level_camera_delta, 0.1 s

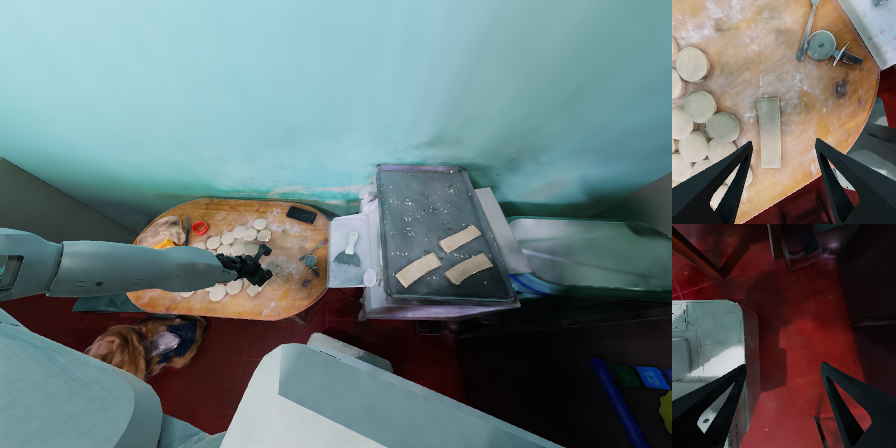R 397 1162 -243, 12 94 33, 94 0 -34, 89. L -299 798 271, 21 94 28, 80 0 -60, 74. Base. Head 18 58. Camera 925, -1 85 53, 100 1 0

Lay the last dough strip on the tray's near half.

R500500500500500500500 L474519499500498502501 E500500
